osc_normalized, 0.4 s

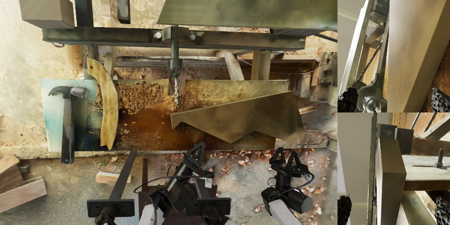R 275 -541 24, 98 -10 -18, -18 -1 -98, 82. L 330 -158 91, 74 -58 -34, -47 -8 -88, 72. Camera 579 -21 708, -19 -3 -98, 0 -100 3

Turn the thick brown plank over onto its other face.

[0.235, -0.018, -0.040, 0.003, 0.005, 0.010, -0.52, 0.001, -0.005, 0.004, -0.002, -0.006, -0.005, -0.51]
